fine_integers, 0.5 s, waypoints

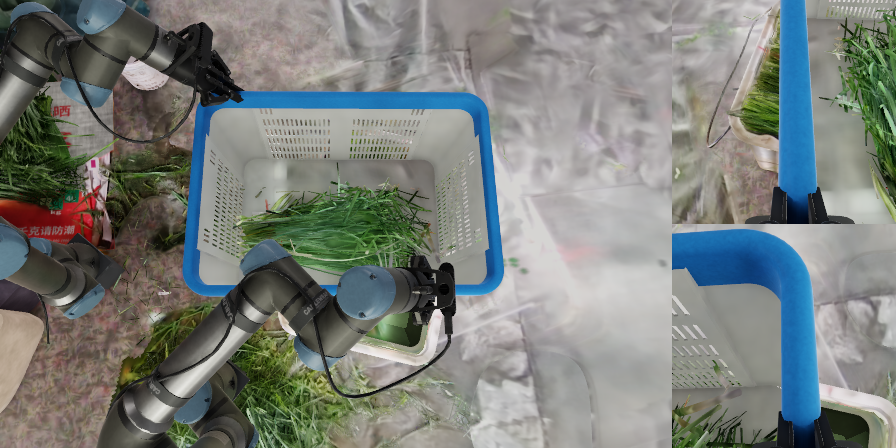R 561 -599 697, 37 -40 -84, -79 -62 -5, 14. L 650 8 700, 34 -51 -79, -79 -62 6, 14. Camera 398 -472 1537, 17 14 -98, 61 -79 0
56148,-59871,69701,25377,-12578,7842,1361,64962,771,69991,24344,-11564,7885,1358

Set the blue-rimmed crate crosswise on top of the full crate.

54140,-64279,69596,24653,-13561,7660,34,67948,-4461,70055,23689,-12540,7642,0
